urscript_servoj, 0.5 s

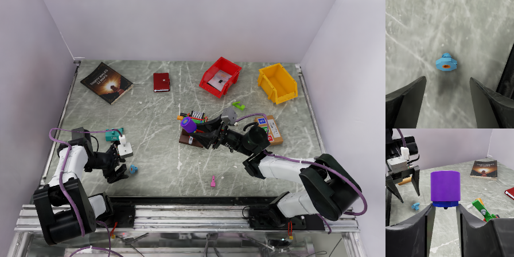R joints 37 78 23 67 -32 7, 240 -4 220, 33 92 18, 94 -34 -1, 32. L joints 18 65 31 -57 47 89, 169 252 54, 23 -70 -67, -94 -33 2, 64. Camera -200 28 953, 52 -3 -85, 0 -100 3
servoj([0.6512, 1.3622, 0.4066, 1.1675, -0.5631, 0.1301]) # right
rq_move(165) # right
servoj([0.3197, 1.1302, 0.5477, -0.9877, 0.8174, 1.5448]) # left
rq_move(77) # left

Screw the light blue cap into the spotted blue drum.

rq_move(255) # right
servoj([0.2557, 1.1400, 0.4819, -0.8268, 0.8189, 1.4464]) # left
rq_move(75) # left
